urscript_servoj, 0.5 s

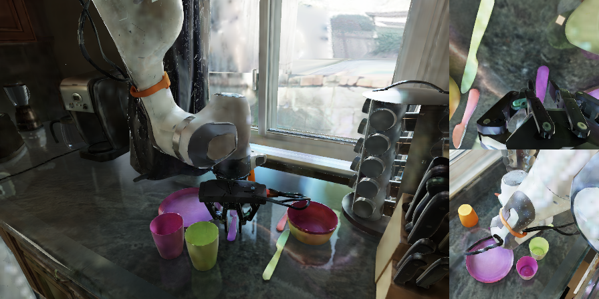R joints -15 13 -3 -148 1 162 -40, 416 -132 19, -1 -1 -100, -37 93 -1, 33. Camera -12 -356 457, 80 45 -41, 47 -88 -4
servoj([-0.2561, 0.2246, -0.0447, -2.5905, 0.0115, 2.8272, -0.7008])
rq_move(160)

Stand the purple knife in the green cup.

servoj([-0.2779, 0.2446, -0.0218, -2.5821, 0.0471, 2.8386, -0.7475])
rq_move(157)
